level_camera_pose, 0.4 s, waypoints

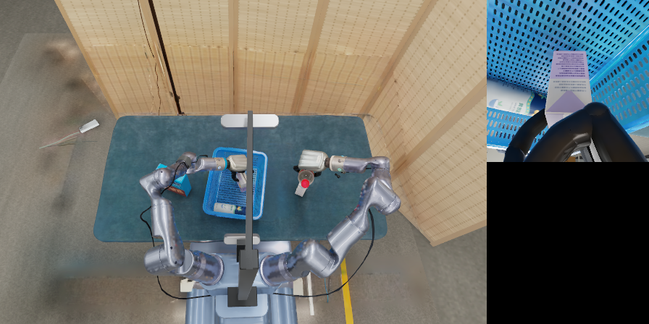R 285 1103 555, -6 95 -31, -96 3 29, 55, tips -36 86 118, -50 132 130, -45 78 79, -57 79 65, -69 78 49. L 19 1263 602, 19 86 -47, 92 1 39, 38, tips 15 91 118, 34 125 137, 36 77 86, 48 79 70, 62 79 57. Camera 1372, 2 88 48, 100 -2 0
R571776389494595469404503529055t500500500i500500500m500500500r500500500l500500500 L505816401519586453592501539038t500500500i500500500m500500500r500500500l500500500

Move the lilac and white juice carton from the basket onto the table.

R571776389494595469404503529009t500499501 L475792386530584455584500555000
